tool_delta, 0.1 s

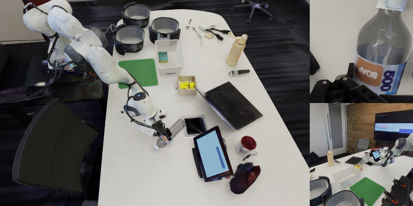R 59 1088 465, 41 86 -31, -68 52 52, 82. Camera 1120, 0 83 55, 100 0 0

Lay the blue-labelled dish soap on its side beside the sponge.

R503520476498502501501
